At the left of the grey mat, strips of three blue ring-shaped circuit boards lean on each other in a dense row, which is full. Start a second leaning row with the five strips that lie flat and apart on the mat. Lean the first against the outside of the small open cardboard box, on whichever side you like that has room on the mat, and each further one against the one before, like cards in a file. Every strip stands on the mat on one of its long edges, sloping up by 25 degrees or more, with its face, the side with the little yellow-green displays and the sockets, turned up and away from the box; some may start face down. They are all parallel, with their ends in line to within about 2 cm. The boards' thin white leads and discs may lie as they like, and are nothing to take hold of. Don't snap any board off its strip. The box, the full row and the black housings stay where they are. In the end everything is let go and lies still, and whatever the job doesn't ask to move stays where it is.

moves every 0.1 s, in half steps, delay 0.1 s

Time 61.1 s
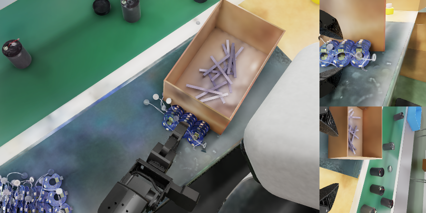C571 R600687373429558540551502586093e638667266 L516734316545555570471584454059e459661197

L501498498
L498496496
L492486487
L486480481
L478466471501500498534
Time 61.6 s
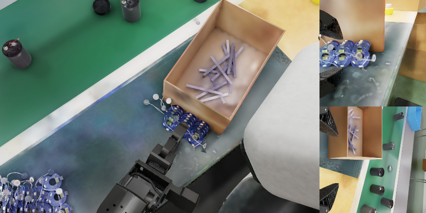C571 R600687373429558540551502586093e638667266 L515732314545555570471584454059e457658195

L474454463501500498534
L472450459502500501526
L473450461502500501511
L481462471
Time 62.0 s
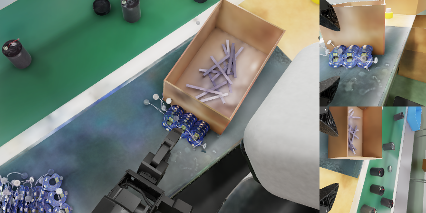C571 R600687373429558540551502586093e638667266 L510723306546554571471584454093e453650189

L486474481
L494486491
L497494498
hold
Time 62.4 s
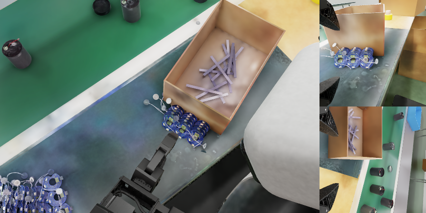C571 R600687373429558540551502586093e638667266 L508720304546554570471584454093e451645186

hold
hold
hold
hold
